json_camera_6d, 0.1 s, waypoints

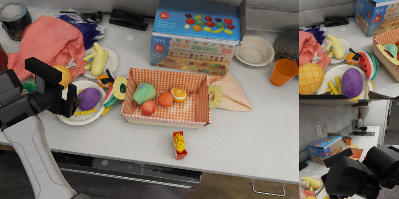R -241 -9 753, 42 -40 81, 87 45 -23, 74. Camera 769, 0 -51 -86
{"arm": {"position": [-0.241, -0.009, 0.753], "rotation": [0.271, -0.801, -0.534, 0.865, 0.446, -0.229], "gripper": 0.074}}

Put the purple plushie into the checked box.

{"arm": {"position": [-0.228, -0.010, 0.755], "rotation": [0.296, -0.774, -0.560, 0.828, 0.500, -0.253], "gripper": 0.074}}
